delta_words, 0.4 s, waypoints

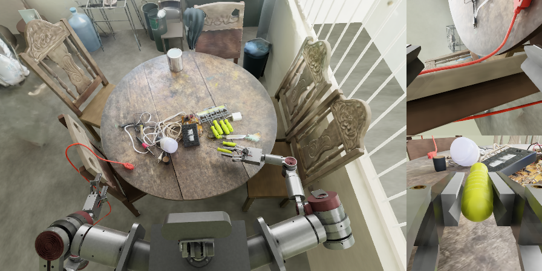R 104 1194 600, -95 16 27, 27 1 96, 22. L -506 1115 409, -5 35 93, 2 94 -35, 82. Camera 1276, -1 86 51, 100 1 0

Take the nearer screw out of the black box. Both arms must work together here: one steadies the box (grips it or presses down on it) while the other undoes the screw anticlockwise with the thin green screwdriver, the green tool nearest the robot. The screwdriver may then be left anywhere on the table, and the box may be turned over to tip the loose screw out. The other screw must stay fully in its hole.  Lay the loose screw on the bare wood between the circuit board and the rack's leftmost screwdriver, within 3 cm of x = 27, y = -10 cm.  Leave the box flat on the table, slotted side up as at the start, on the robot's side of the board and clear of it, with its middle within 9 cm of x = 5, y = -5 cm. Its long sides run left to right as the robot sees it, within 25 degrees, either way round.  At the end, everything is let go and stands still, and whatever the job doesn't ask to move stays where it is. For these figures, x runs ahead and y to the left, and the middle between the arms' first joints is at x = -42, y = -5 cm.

R right 3 up 5 near 1 tipright 1 close 22 L right 0
